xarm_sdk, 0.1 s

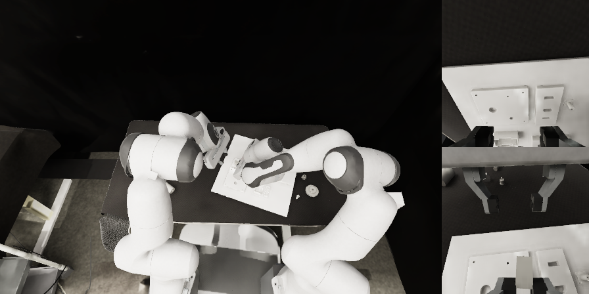R 484 -3 113, 19 44 -88, 93 -38 1, 11. L 509 78 116, -17 -47 -86, 94 -34 0, 39. Camera -145 49 1152, 57 4 -82, 7 -100 1
right.set_servo_cartesian([483.6, -2.8, 113.0, 179.5, -28.5, 68.2])
right.set_gripper_position(124)
left.set_servo_cartesian([508.9, 78.3, 116.3, -180.0, 30.2, 70.1])
left.set_gripper_position(421)

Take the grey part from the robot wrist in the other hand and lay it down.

right.set_servo_cartesian([488.0, 20.9, 110.7, 180.1, -30.0, 69.8])
right.set_gripper_position(0)
left.set_servo_cartesian([509.0, 78.3, 116.0, -180.0, 30.2, 70.1])
left.set_gripper_position(419)
